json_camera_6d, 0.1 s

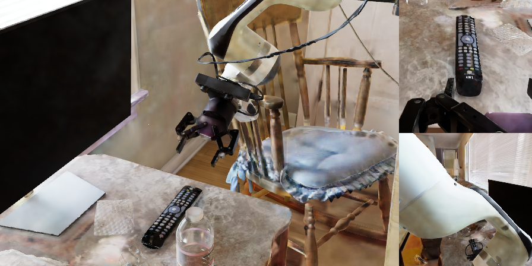R -12 61 1168, -44 81 -39, -89 -33 32, 88. Camera 702, 0 -87 -49
{"arm": {"position": [-0.012, 0.061, 1.168], "rotation": [-0.126, -0.484, -0.866, -0.888, -0.334, 0.316], "gripper": 0.088}}

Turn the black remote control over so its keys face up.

{"arm": {"position": [-0.002, 0.053, 1.148], "rotation": [-0.139, -0.518, -0.844, -0.894, -0.301, 0.331], "gripper": 0.088}}
